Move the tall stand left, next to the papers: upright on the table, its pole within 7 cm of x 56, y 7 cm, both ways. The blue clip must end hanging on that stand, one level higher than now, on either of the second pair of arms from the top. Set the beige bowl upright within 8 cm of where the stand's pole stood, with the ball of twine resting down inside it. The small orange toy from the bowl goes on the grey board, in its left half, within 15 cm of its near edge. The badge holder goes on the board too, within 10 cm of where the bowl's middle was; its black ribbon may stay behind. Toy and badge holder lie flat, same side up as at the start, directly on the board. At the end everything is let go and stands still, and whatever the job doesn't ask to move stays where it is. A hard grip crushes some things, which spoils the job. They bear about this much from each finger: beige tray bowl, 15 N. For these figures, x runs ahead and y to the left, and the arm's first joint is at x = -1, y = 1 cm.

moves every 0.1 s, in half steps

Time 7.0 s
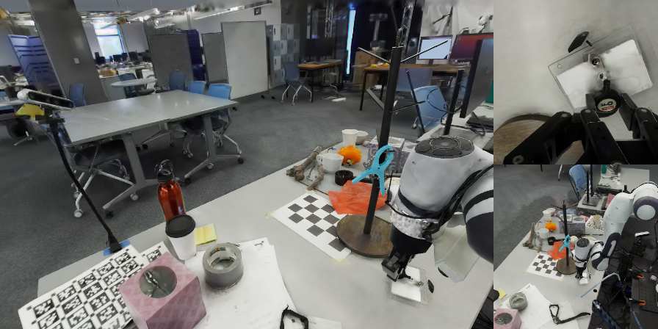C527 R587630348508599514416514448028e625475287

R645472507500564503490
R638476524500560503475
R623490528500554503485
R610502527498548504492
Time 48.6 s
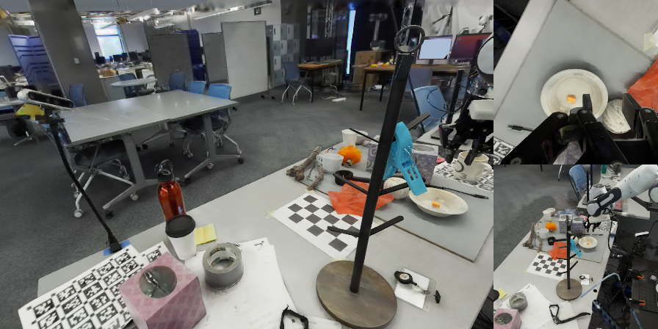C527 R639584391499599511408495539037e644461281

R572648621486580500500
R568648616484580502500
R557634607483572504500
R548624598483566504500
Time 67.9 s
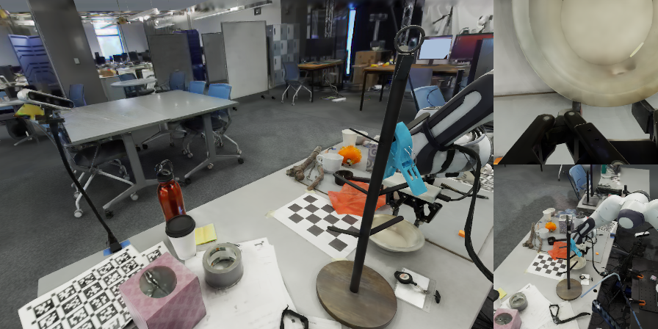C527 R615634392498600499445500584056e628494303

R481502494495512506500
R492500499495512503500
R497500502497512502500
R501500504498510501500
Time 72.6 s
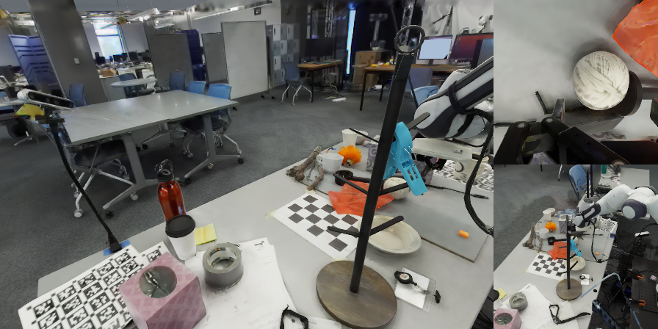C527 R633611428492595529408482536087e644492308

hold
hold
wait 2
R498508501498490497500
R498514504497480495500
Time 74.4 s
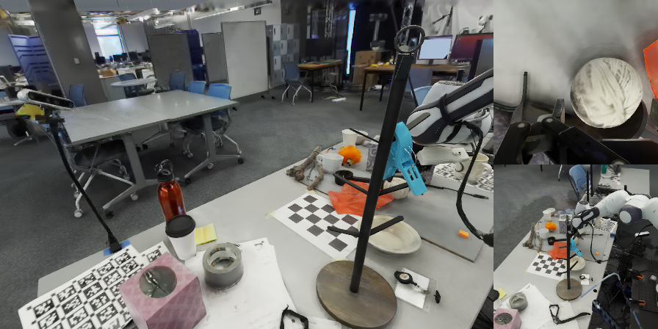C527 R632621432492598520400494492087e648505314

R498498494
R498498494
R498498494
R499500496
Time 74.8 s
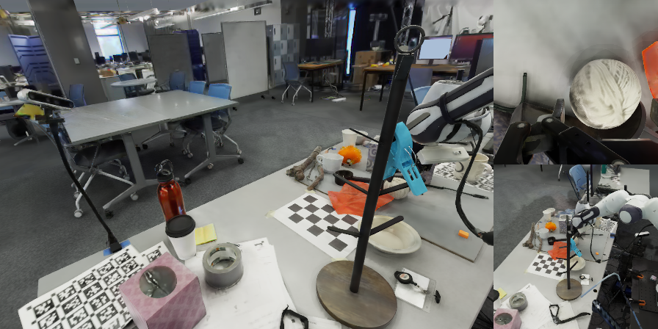C527 R632621432492598519401493492087e648505314

hold
hold
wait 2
R498506501
R498512501
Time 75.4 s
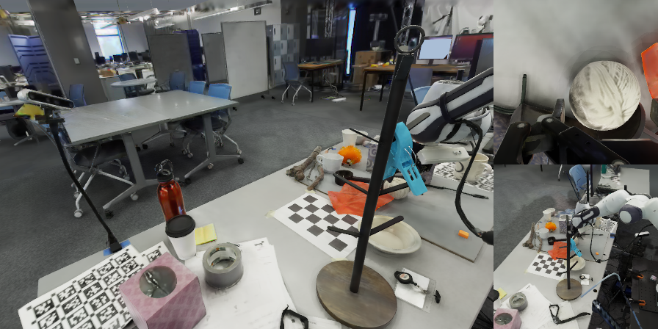C527 R632621431492598518401493492087e648505314

R498514501
R497518502
R496518505
R497518507
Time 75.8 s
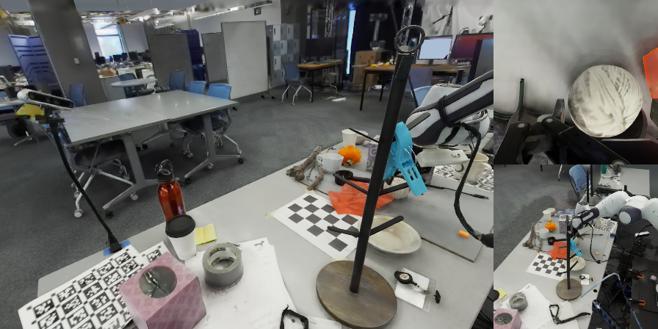C527 R631624431492598518401493491087e648506315

R497518507
R499518508
R499516508
R500518510
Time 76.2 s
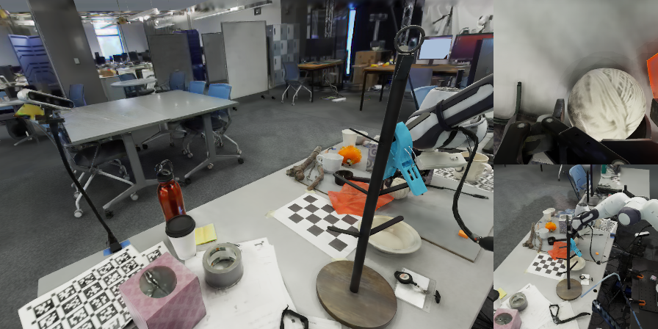C527 R631626431492598517401493491087e648509315

R500518510
R500516510
R500514510
R503514510
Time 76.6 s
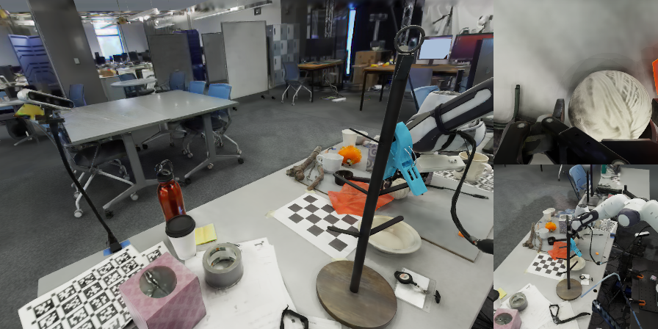C527 R631629432492598517401493491087e648511316

R503514510
R503516510
R500516510
R500518510
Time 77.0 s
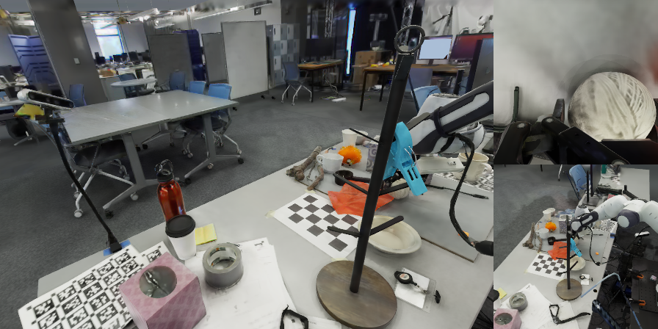C527 R632631432492598517401493491087e649513316

R500512507
R500508507
R500504507
R500502507
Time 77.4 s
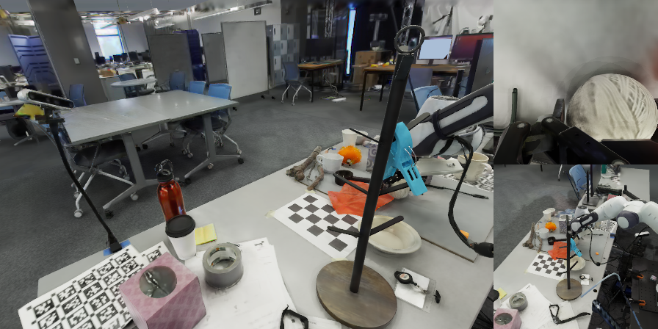C527 R632632432492598517401493491087e649514316

R502500506
R501500504
R501500504
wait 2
R500502503502500499460
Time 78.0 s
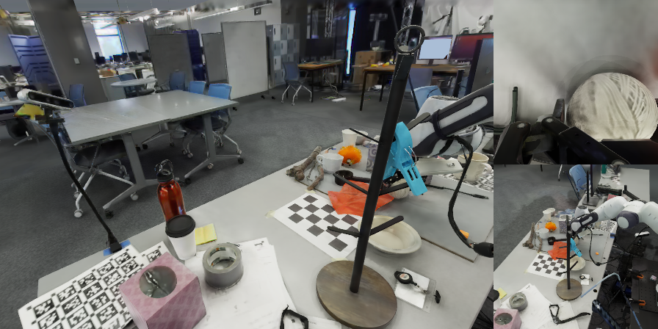C527 R632632433492598518401493491086e649515317

R500500503502500499460
R500500503502500499460
R499504498500502500460
R499504498500502500460
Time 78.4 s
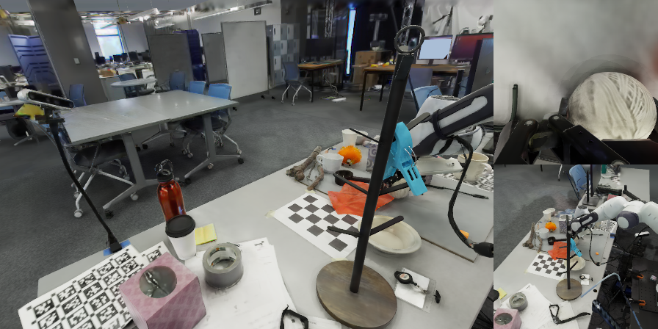C527 R632632433492598518401493491078e649515317

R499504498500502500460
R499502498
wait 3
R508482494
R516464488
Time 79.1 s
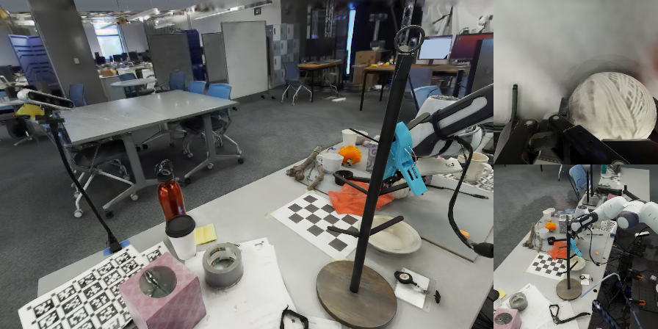C527 R632632434492598519401493492078e649514316

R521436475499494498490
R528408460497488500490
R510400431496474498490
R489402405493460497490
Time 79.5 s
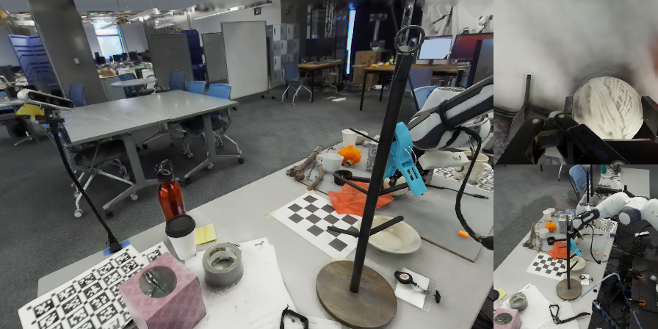C527 R634624432492598519401494487066e650507315

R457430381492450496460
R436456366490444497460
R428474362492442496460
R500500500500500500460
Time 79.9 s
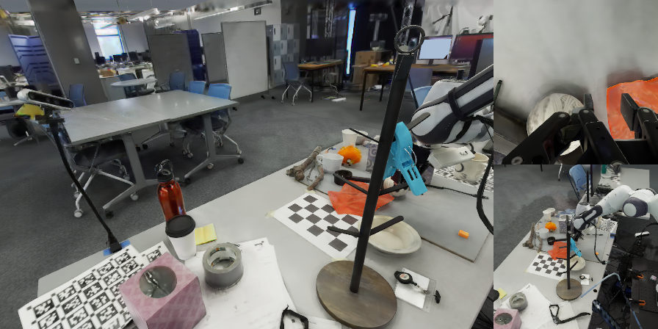C527 R624620418489598513406494465029e649495311

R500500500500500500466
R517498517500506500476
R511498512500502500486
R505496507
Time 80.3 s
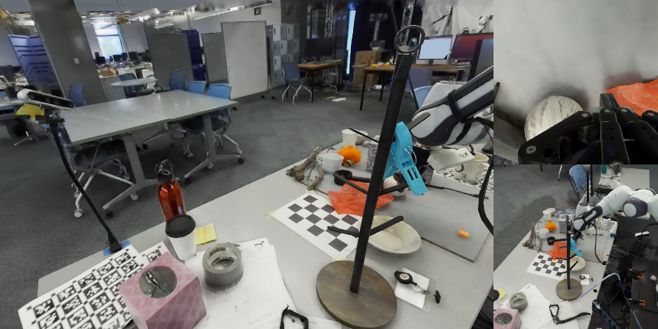C527 R624621419489598514406495466000e649495311

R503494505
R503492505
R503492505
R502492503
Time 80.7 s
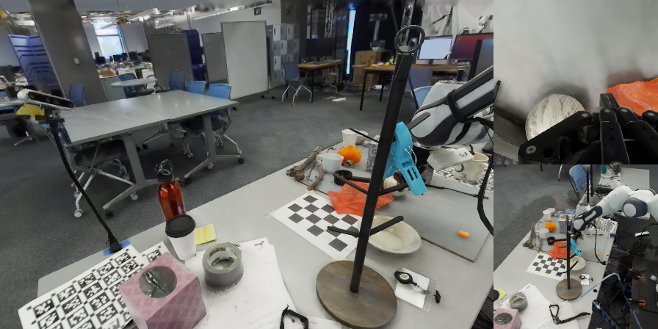C527 R625620420489598514406495466000e649495311

R503494500
hold
R499498496
R498498494
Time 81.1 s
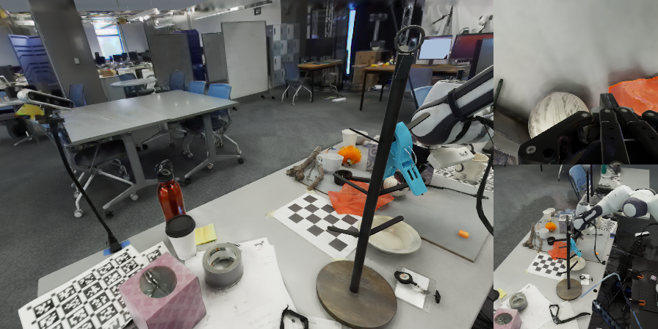C527 R625620420489598515406495467000e649495311

R498498494
R502476499500512500522
R504454502502526499522
R517442517502546499540
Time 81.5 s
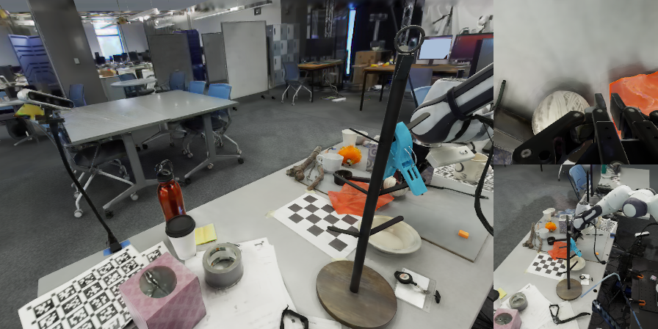C527 R625618421490598516404495474016e648495311

R528438529504560499534
R546462551504570499539
R560490570504574499529
R569516586504574499533
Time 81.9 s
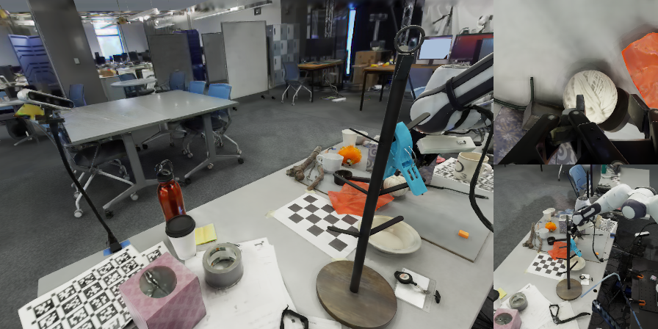C527 R632611428497598520400495507054e645495310

R571536602506576498524
R564546604506570498528
R556548602506564498519
R539542583506548498511
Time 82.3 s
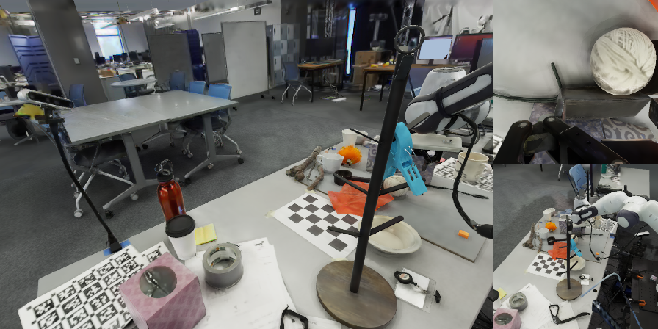C527 R642614440505598521409496541086e645509315

R528534566507536500500
R518524546506522501500
R515516531504512502500
R514510520501508502500
